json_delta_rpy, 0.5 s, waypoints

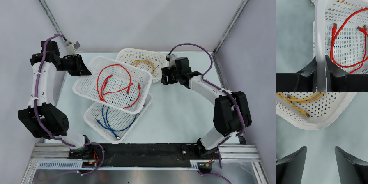R 409 -145 112, 64 36 -68, 39 -91 -12, 57. L 361 297 244, 52 -53 -67, -30 -85 44, 13. Camera -123 15 854, 51 2 -86, 1 -100 -2

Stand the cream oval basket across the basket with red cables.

{"right": {"position": {"x": 72.1, "y": -7.1, "z": 16.1}, "rotation": {"roll": 8.6, "pitch": 2.9, "yaw": -22.8}, "grip": 0.66}, "left": {"position": {"x": -22.0, "y": -41.6, "z": -38.2}, "rotation": {"roll": -7.5, "pitch": 0.8, "yaw": -17.3}, "grip": 0.00}}
